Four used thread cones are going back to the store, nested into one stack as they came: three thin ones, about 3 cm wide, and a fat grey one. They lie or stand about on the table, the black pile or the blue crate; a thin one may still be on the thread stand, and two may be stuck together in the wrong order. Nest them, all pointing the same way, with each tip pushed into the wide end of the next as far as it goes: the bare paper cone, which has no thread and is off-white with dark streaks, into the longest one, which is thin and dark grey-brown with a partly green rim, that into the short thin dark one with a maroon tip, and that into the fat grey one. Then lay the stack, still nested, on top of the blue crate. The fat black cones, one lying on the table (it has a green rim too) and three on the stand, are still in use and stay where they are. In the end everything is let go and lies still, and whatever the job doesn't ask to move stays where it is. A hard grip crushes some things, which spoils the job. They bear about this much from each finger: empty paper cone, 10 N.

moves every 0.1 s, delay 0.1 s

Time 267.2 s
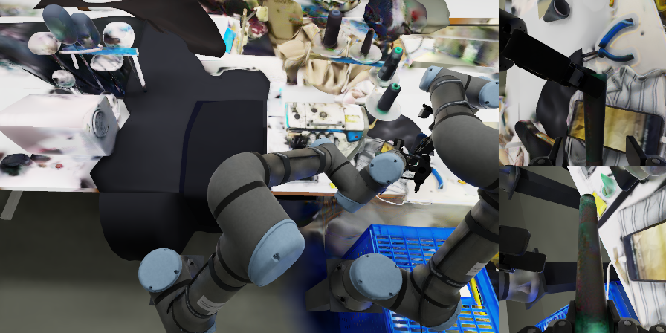C562 R633731375442564449534576555030 L619723374550572548483563424060

L502502501
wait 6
L502503501
L505507503500500501500
L512515508501501502500
L518523512
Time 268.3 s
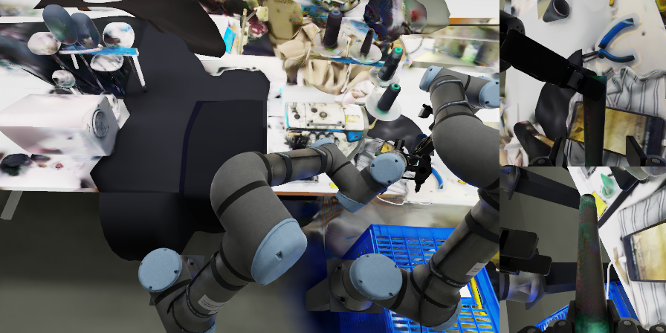C562 R633731375442564449534576555030 L620724375550572548483563424060

L521528516
L522531517501502502500
L519526516501501501460
L515521514500501501460
L510515510500501500460
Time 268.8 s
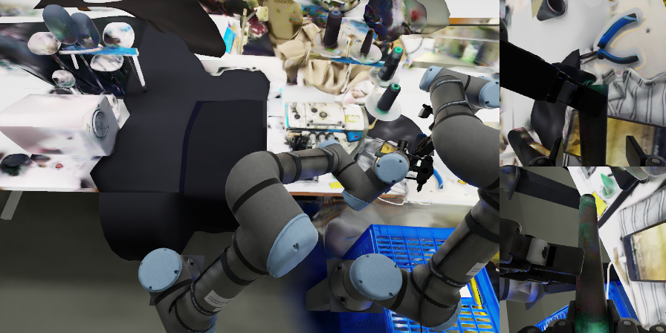C562 R633731375442564449534576555030 L626732378549572548481563425060

L505509507
L503505504500500500460
L501503503500500500467
L500503501500500501473
L500502501500500501473
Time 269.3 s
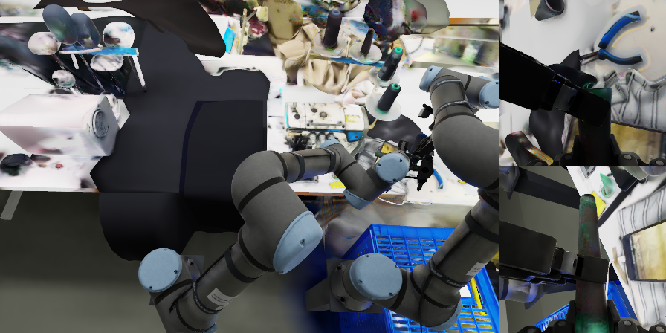C562 R633731375442564449534575556030 L628734380550572548480563425027

L499502501500500501473
L499502501
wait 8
R499499500
R501497501499500501522
R502495503499500501522
R509489508499503500522 L499502500
R516484513499505498522 L499503500
